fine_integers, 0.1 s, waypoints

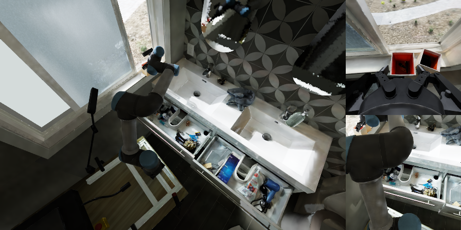R 548 542 215, 4 59 -81, 100 -7 0, 84. Camera -106 -306 1109, 40 35 -85, 65 -76 -1
54784,54175,21462,-19291,-18005,-6323,8378

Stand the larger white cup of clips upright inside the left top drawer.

54785,54178,21471,-19314,-18044,-6270,7000
